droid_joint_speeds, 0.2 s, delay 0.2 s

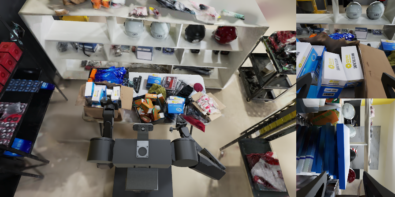R joints 8 41 33 -87 52 -25 8, 380 -277 180, 96 26 -11, 12 -2 99, 51. L joints 3 -6 2 121 5 2 -53, 441 241 366, 94 3 -34, 3 -100 -2, 99. Camera -174 -9 1439, 50 -1 -87, 2 -100 2

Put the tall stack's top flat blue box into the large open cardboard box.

[-0.04, -0.05, 0.03, 0.21, 0.11, -0.21, -0.15, 0.49, 0.00, 0.00, 0.00, 0.00, 0.00, 0.00, 0.00, 0.01]
